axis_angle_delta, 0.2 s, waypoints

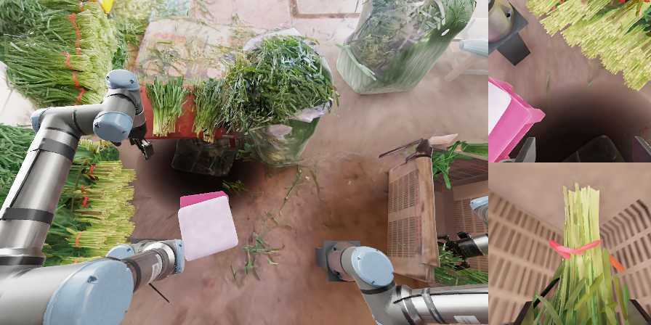R 19 -865 181, -27 63 -73, -91 -42 -2, 88. L 391 408 510, -25 24 -94, 68 73 0, 88. Camera 71 9 1229, 36 0 -93, 1 -100 0

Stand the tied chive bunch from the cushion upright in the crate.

right position: 0.2 -0.3 0.1; rotation: 0.66 0.58 0.49 0.1
left position: 0.0 0.0 0.0; gripper: 8.8
